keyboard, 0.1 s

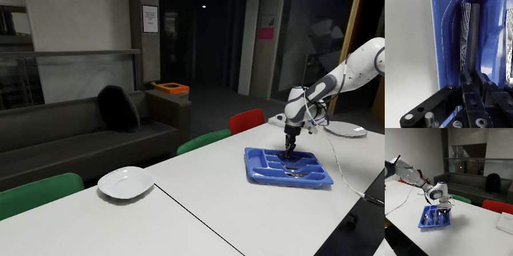R 499 568 1118, -1 100 1, -16 1 -99, 11. Camera 615, 1 37 93, 100 -3 0

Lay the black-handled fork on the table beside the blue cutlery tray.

> d9 r5 w12 x11
